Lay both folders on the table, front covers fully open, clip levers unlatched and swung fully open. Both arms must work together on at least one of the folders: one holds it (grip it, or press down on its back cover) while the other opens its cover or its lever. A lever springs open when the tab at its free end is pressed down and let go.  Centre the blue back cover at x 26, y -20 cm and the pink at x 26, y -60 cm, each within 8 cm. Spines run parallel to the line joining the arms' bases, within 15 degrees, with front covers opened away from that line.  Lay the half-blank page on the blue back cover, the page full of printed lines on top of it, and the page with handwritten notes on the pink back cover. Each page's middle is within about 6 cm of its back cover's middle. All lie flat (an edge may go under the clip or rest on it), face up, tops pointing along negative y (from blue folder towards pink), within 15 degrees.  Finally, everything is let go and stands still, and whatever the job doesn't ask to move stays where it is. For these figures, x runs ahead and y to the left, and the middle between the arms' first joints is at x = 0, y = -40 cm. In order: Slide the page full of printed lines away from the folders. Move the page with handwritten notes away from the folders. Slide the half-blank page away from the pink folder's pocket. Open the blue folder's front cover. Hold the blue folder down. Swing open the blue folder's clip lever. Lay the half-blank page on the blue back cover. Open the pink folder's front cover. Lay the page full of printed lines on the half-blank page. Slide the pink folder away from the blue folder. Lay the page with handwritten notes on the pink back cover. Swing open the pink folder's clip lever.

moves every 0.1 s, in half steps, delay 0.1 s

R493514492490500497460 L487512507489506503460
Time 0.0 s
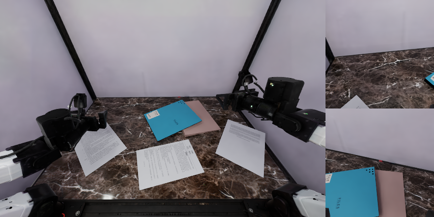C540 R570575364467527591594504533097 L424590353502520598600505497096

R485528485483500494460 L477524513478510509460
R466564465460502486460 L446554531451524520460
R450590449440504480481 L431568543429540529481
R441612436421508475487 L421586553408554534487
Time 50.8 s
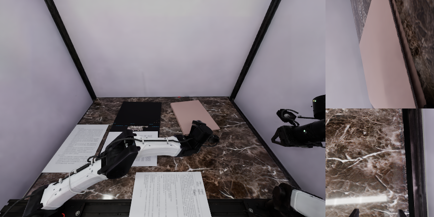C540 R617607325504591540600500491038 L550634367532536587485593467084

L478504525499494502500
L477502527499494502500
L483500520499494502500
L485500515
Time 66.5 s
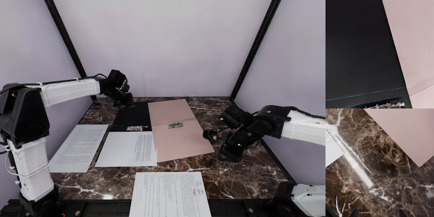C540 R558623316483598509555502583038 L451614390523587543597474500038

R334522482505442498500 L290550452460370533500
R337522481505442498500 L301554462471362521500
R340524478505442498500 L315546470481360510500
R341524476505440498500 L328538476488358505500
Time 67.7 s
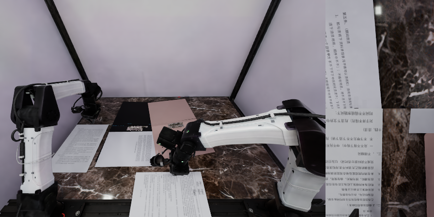C540 R512639308483599500501500600038 L391637383479598501504500600038

R505540498 L489542487497492510500
R506536497 L488538489497494510500
R508532497 L489530490497496510500
R509528496 L489526490497496510500
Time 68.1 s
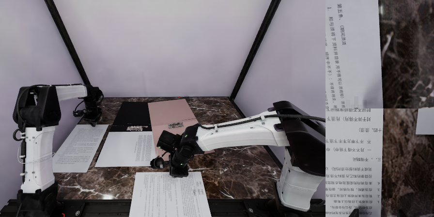C540 R512644308483599501500499600038 L391643382479598500501500600038

R511522497 L489522487497496510500
R512518495 L489518486497496510500
R512516495 L489514483495496509500
R512516495 L489514483495496509500
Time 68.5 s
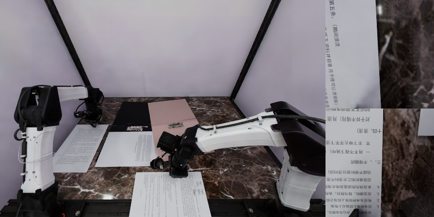C540 R511645308482598501500499600038 L391646383479598501501499600038

R512516495 L489514483495496509500
R512516495 L489514483495496509500
R512514495 L489514483495496509500
R512514495 L489514483495496509500
R511514497 L489514483495496509500
R512514495 L489514483495496509500
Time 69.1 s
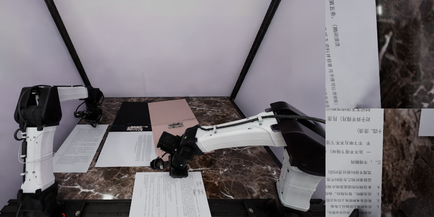C540 R511646308482598501500499600038 L391646383479598501501499600038

R512514495 L489514483495496509500
R512514495 L489514483495496509500
R512514495 L489514483495496509500
R512514495 L489514483495496509500
R512514495 L489514483495496509500
R512500495498500495518 L489514483495496509500
R512484495498500495518 L489514483495496509500
R515450506496500495512 L489514483495496509500
R517416511494498495500 L489514483495496509500
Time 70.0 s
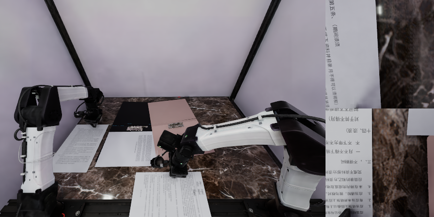C540 R511645310482598503501497600055 L391646383479598501501499600038

R516394551496496500500 L489514483495496509500
R510378589497494510500 L489514483495496509500
R513402635497492523500 L489514483495496509500
R520430657496486529500 L489514483495496509500
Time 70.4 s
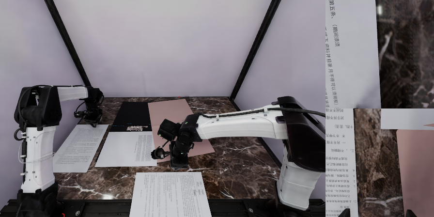C540 R513638316484599501499499600055 L391646383479598501501499600038

R518460660494478533500 L489514483495496509500
R508478659493474535500 L489514483495496509500
R498488652492470537500 L489514483495496509500
R494484650491468538500 L489514483495496509500
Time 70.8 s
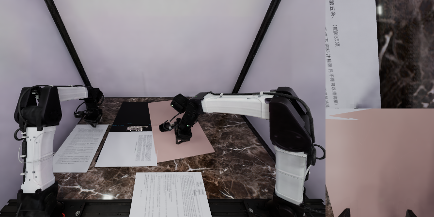C540 R518632348470595500498499600055 L391646383479598501501499600038

R494478646493468539500 L489514483495496509500
R494474641492470541500 L489514483495496509500
R499490589492474532500 L489514483495496509500
R499504542490480524500 L489514483495496509500
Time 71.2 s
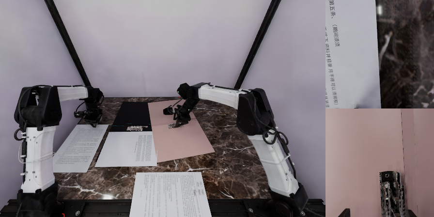C540 R518634377455589497489497599055 L391646383479598501501499600038

R498518490486484513500 L489514483495496509500
R487518482491488513500 L489514483495496509500
R482512486496492512500 L489514483495496509500
R483512489496494512500 L489514483495496509500
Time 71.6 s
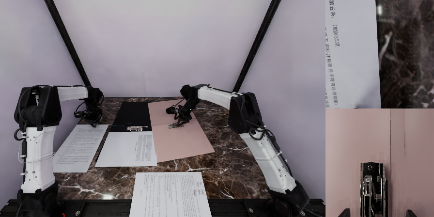C540 R521640381451587491484501599055 L391646383479598501501499600038

R485512490497496510500 L489514483495496509500
R484510492497496510500 L489514483495496509500
R487510491495498509500 L489514483495496509500
R486502493495498509500 L489514483495496509500
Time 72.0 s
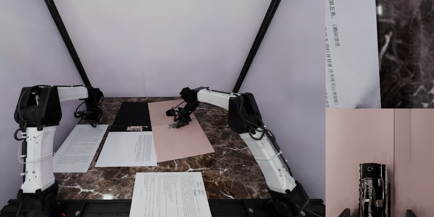C540 R520644380451587491483500598055 L391646383479598501501499600038

R487496491495498509500 L489514483495496509500
R489494490495498506500 L489514483495496509500
R490494488495498506500 L489514483495496509500
R490494488495498506500 L489514483495496509500
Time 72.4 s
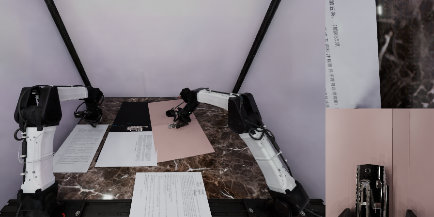C540 R520645381450586492482499598055 L391646383479598501501499600038

R490494488495498506500 L489514483495496509500
R492494489495498504500 L489514483495496509500
R493496492 L489514483495496509500
R495496493 L489514483495496509500
R497498494 L489514483495496509500
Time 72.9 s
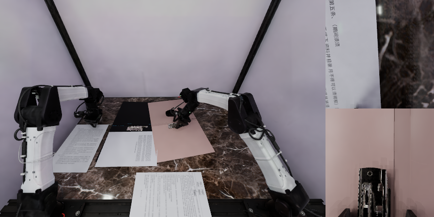C540 R519644380448585490482500598055 L391646383479598501501499600038

R498498495 L489514483495496509500
L489514483495496509500
L489514483495496509500
L489514483495496509500
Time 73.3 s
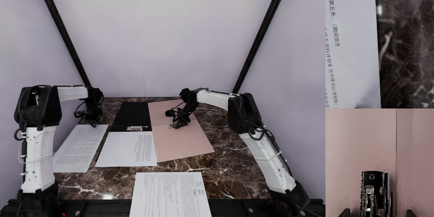C540 R518644380448585490481501598055 L391646383479598501501499600038

L489514483495496509500
L489514483495496509500
L489514483495496509500
L489514483495496509500
R501498503500500500460 L489514483495496509500
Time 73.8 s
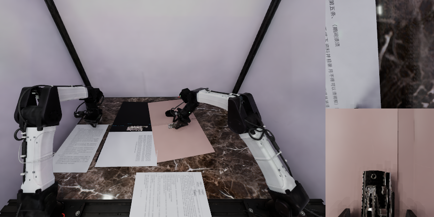C540 R518644379448585489481501598055 L391646383479598501501499600038

R501498503500500500460 L489514483495496509500
R501498503500500500470 L489514483495496509500
R501498503500500500485 L489514483495496509500
R501498503500500500485 L489514483495496509500
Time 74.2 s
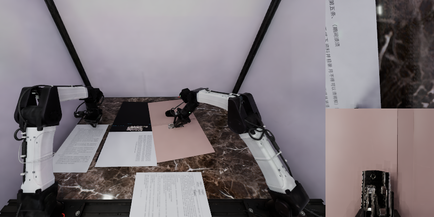C540 R519644379448585489481501598028 L391646383479598501501499600038

R501498503500500500485 L489514483495496509500
L489514483495496509500
L489514483495496509500
L489514483495496509500
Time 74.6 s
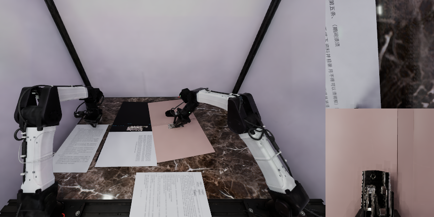C540 R519644379448585489481502598028 L391646383479598501501499600038

L489514483495496509500
R499490502 L489514483495496509500
R499482502 L489514483495496509500
R504482502 L489514483495496509500
R508486502502502501490 L489514483495496509500
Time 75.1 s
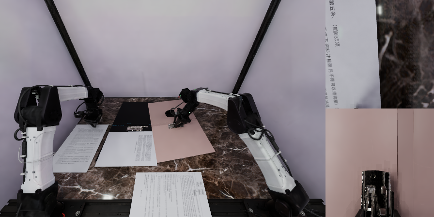C540 R519644379448585488481502598028 L391646383479598501501499600038

R517488502504506502490 L489514483495496509500
R523488499504506502490 L489514483495496509500
R537486494504510502490 L489514483495496509500
R552486495504512502490 L489514483495496509500
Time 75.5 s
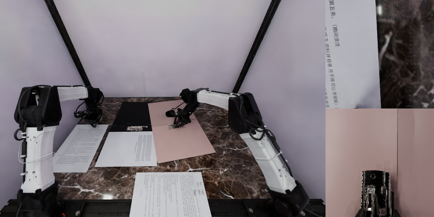C540 R519644378448584488481502598028 L391646383479598501501499600038

R564484495503516499490 L489514483495496509500
R571484498504518500490 L489514483495496509500
R572484499504520500490 L489514483495496509500
R572486499505520498490 L489514483495496509500
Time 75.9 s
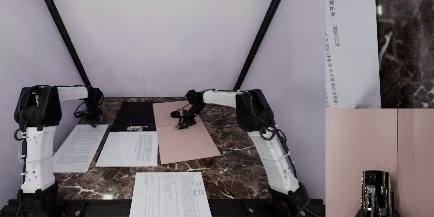C540 R527644375447584489486503599028 L391646383479598501501499600038

R572484499505520498490 L489514483495496509500
R571484498506520497490 L489514483495496509500
R568484499506520497490 L489514483495496509500
R564482499506520497490 L489514483495496509500
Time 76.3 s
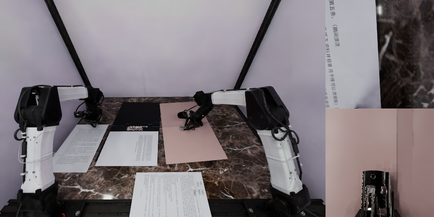C540 R537644374446584493492504600028 L391646383479598501501499600038

R558484501506518497490 L489514483495496509500
R554484501506516497490 L489514483495496509500
R544484502506514497490 L489514483495496509500
R534484504506512497490 L489514483495496509500
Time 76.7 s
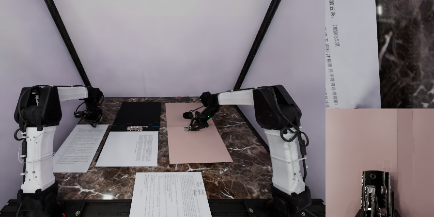C540 R544644373445584495498504600028 L391646383479598501501499600038

R525492504506510497490 L489514483495496509500
R519502503506508497490 L489514483495496509500
R516500504506508497490 L489514483495496509500
R516500504506508497490 L489514483495496509500
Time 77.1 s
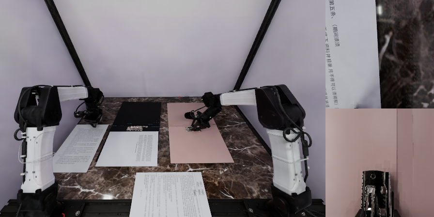C540 R545644373445584497499503600028 L391646383479598501501499600038

R517500502505508496490 L489514483495496509500
R517500502504508497490 L489514483495496509500
R517500502504508497490 L489514483495496509500
R517500502504508497490 L489514483495496509500
